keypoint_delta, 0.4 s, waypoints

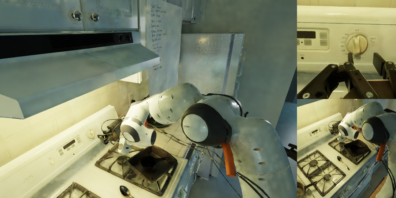R -266 552 785, -85 26 45, 46 -3 89, 40. Camera 763, 0 39 92, 100 0 0

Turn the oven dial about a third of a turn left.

R439522534503501504498502496
